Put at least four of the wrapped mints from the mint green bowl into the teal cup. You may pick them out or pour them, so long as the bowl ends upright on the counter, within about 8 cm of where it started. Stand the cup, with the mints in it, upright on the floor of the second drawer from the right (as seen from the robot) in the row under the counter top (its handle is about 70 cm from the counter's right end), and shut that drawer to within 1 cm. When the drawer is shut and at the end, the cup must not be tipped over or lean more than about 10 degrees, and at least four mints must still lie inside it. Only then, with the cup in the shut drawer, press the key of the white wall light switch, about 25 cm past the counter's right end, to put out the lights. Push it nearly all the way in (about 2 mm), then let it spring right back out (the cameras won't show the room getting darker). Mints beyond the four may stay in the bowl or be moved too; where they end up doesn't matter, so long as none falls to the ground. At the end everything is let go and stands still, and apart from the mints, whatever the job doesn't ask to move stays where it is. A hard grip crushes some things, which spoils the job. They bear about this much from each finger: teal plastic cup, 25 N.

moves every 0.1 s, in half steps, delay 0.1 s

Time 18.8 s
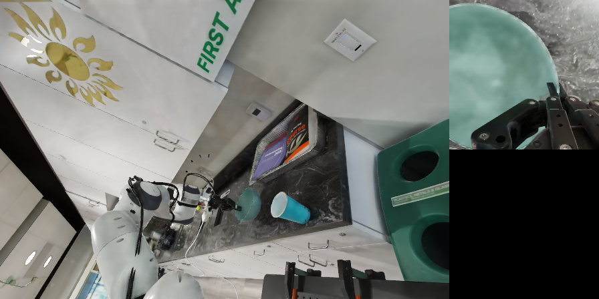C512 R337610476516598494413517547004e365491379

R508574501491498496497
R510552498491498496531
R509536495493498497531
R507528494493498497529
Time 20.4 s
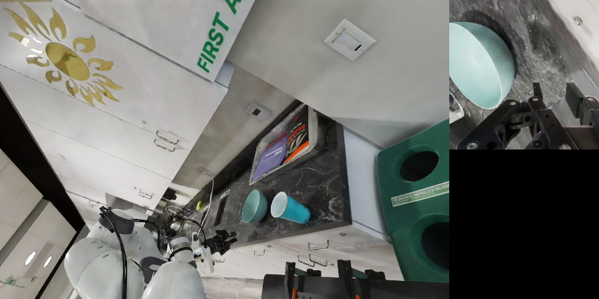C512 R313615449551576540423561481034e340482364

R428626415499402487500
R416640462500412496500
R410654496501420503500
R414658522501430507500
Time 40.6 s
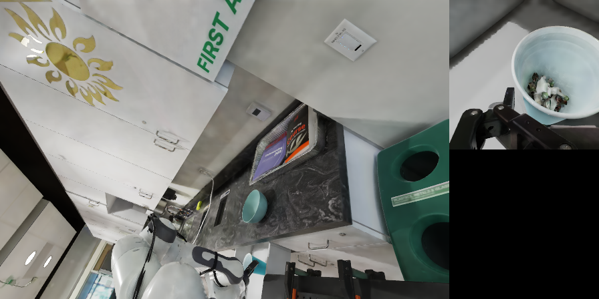C512 R282657444493566575599498511088e337512376

R518416382496498505500
R521436405494498504500
R522458429494500504500
R522480453494500504500
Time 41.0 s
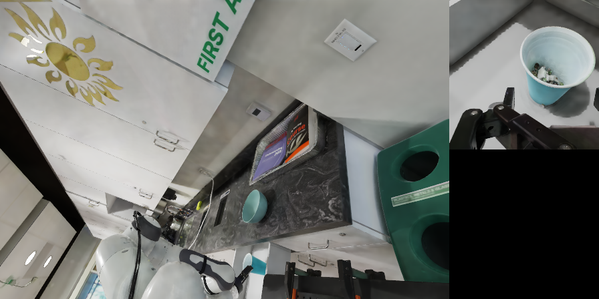C512 R282646433491565575599498514088e337500373

R519496465494502504500
R516506468494502504500
R513510469494502504500
R510508476495502502500
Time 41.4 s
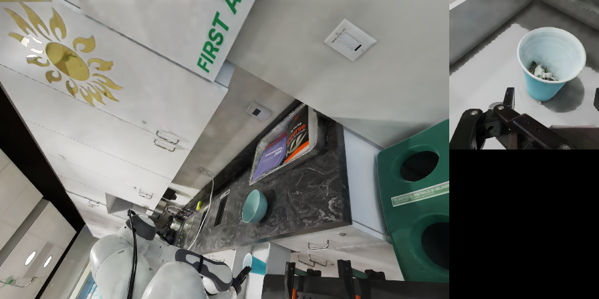C512 R284645431491566575599499513088e337497371

R504502485
R501498494
R496496498
R496498500
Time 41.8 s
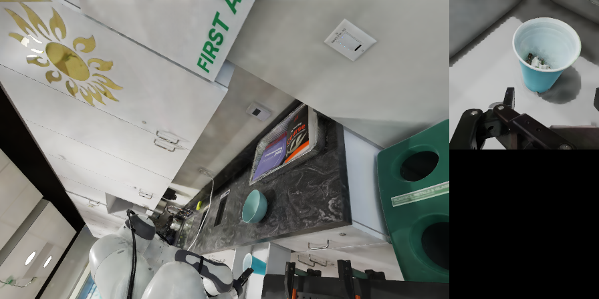C512 R285645428492567574599499512088e337496371

R496500500
R496502498
R498504499
R498504499
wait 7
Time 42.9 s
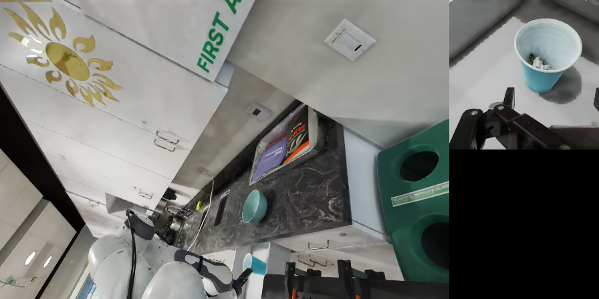C512 R285645428491567574599500512088e337495371

R468478473500512500460
R437452444500526500460
R406428420500536500460
R388408411506538496460
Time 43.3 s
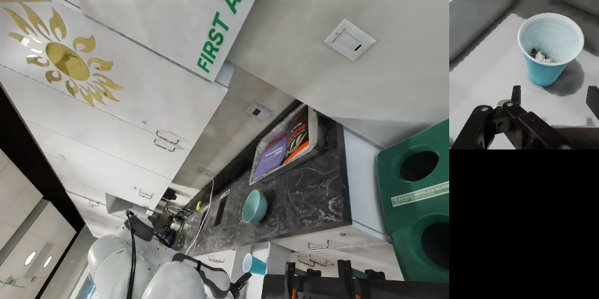C512 R281643424496569572600502504070e336495369

R389414400507534494460
R397426395508530492460
R409454387506520492460
R417478384504512491464
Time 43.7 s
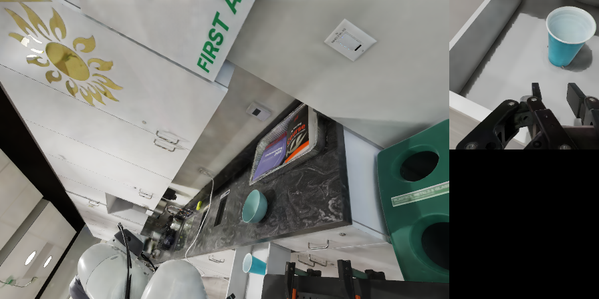C512 R262631407507569572599503487031e327491360

R428512389504506491474
R434542395504504491484
R458588436504504491493
R478624471503506493500
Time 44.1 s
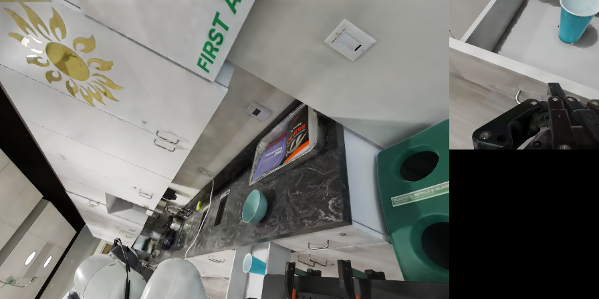C512 R249630389509568572599502486000e319494353

R501642507504508495500
R512646533506508496500
R518608554506504496500
R520568561507502499500
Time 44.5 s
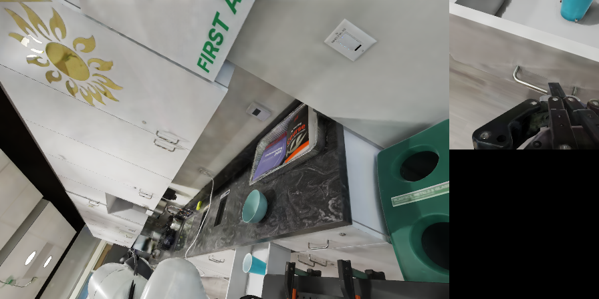C512 R250648387512569572599500484000e313506353

R516532559
R516510555
R526502566
R540502580
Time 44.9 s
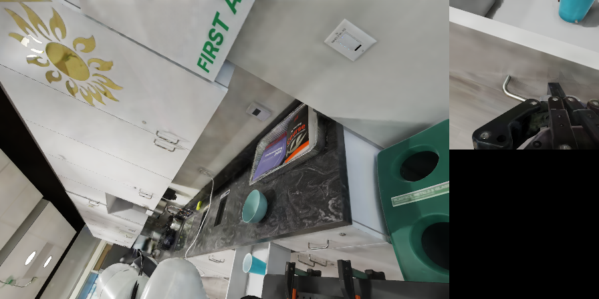C512 R254654395513568572599499483000e314512356

R558500603
R577496629
R592492646
R600490652505500498500
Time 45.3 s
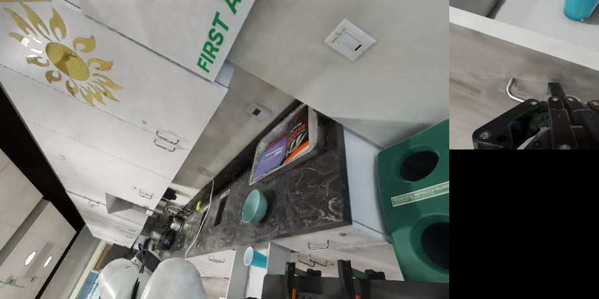C512 R258655405511569572599501483000e317512360

R602488648506500496500
R598488642504500495500
R594488636504498495500
R589488632505498493500
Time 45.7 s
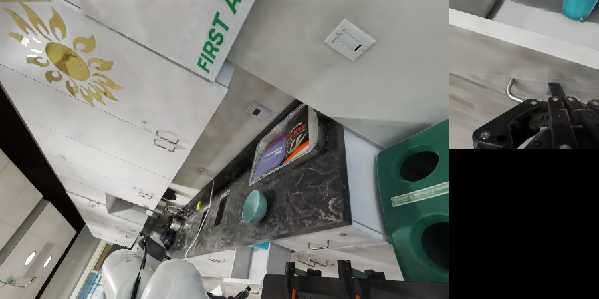C512 R271655426512569572598502482000e325511367

R585490632505498493500
R586490635505498493500
R579492630505498493500
R576494626505496493500
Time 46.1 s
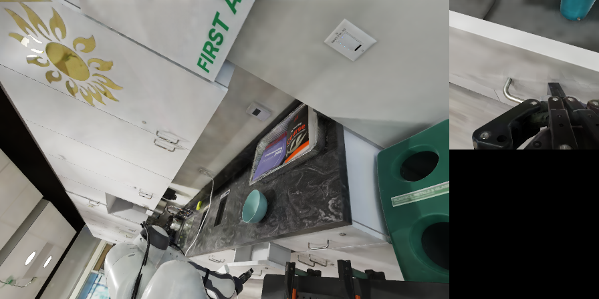C512 R282655442512569572598502482000e331511372

R564496610505496493500
R551500594505496493500
R537504575504498495500
R527508559504496495500
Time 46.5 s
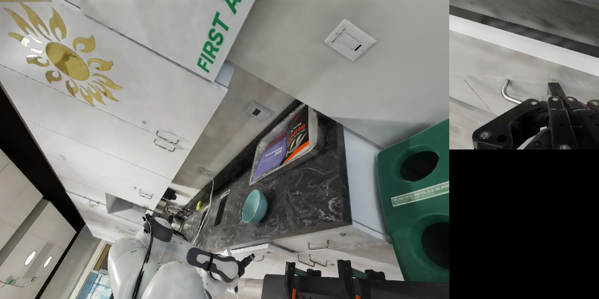C512 R292653457512568572598502482000e337511376

R515510541504496495500
R507510529504496495500
R501510522504496495500
R500508520502496494500
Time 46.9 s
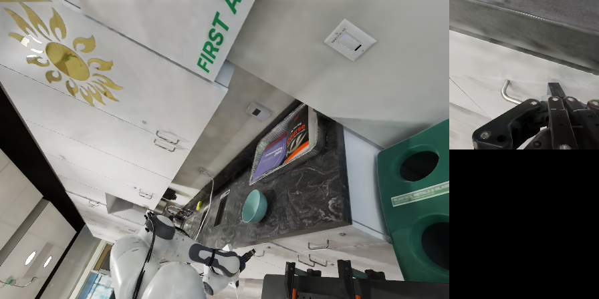C512 R294653460512568572598502481000e339512377

R501508518502496494500
R501508518504496495500
R501506518
R503504514
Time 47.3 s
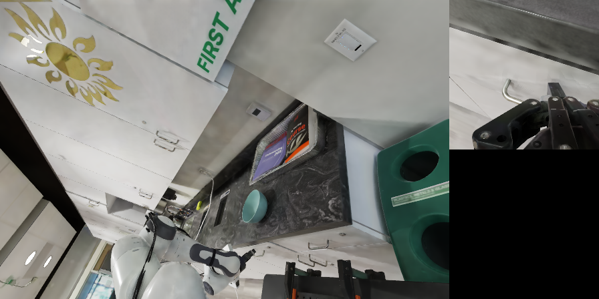C512 R294654461512568572598501483000e338513378

R503502512
R503500508
R502498505
R503498503
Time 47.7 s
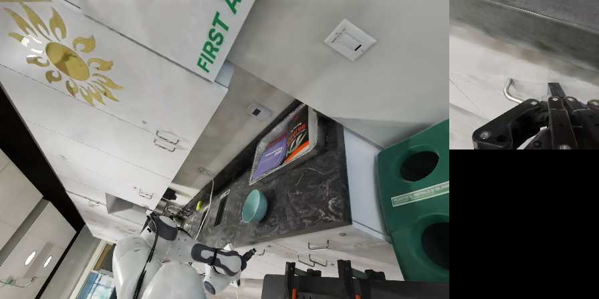C512 R294654462512567573599500484000e338515378

R503496503
R503496503
R503496503
R503496503
R503496503
R503496503
R503496503
R503496503
R497474472
R490450443
R504410421497510497500
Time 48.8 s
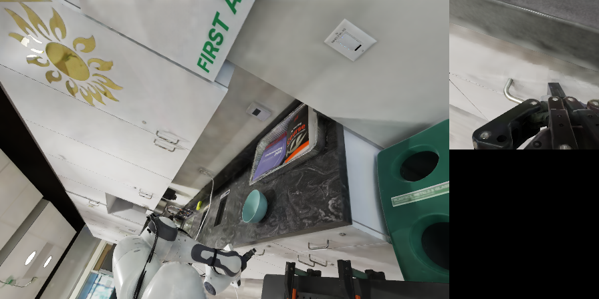C512 R294654462513566574599499484000e338513377

R519376399493518497500
R556340396486534496500
R589318399481544494500
R620310404476554496500
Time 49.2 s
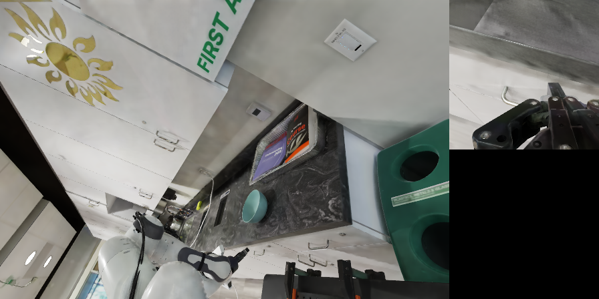C512 R296639457522565572596498473000e338501373

R638314403474558500500
R655330399471564507500
R665348395468568513500
R677372391466574523500
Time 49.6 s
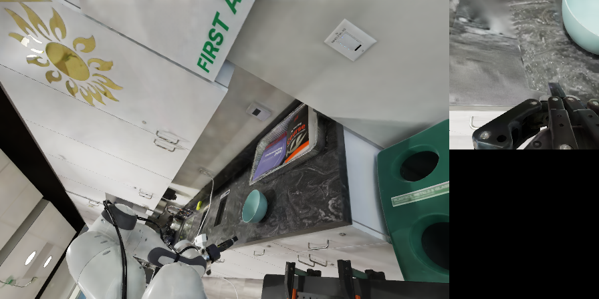C512 R315613452542571556583495444000e348478365

R683388389466576529500
R687410389467582536500
R687426389469586541500
R684442392473590552500
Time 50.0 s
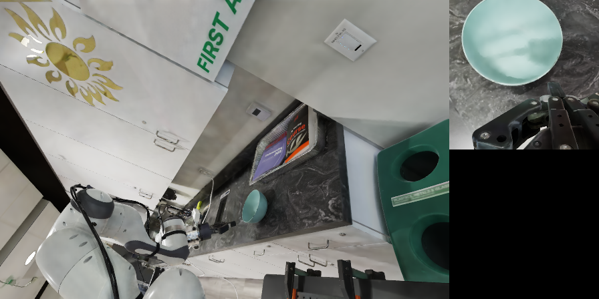C512 R344596443550583524552494415000e363463355

R678452396477592558500
R675456403488596564500
R671458410496600566500
R671458417507604569500
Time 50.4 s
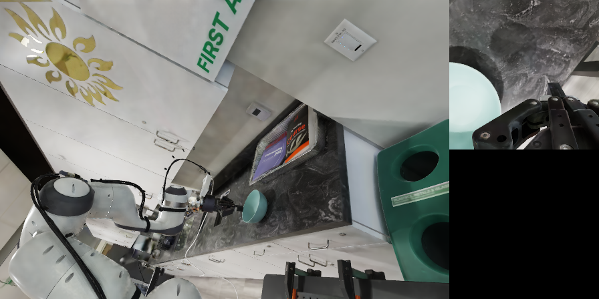C512 R374589432529595492504490401000e376454345

R667456420514606569500
R665456425524606567500
R665456430531608564500
R666456434540606559500
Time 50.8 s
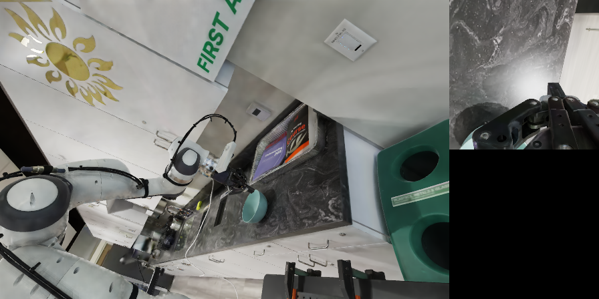C512 R404582423488599492453487413000e385450334

R666456439544608554500
R667458441548604545500
R666458443551604539500
R667460450554598532500
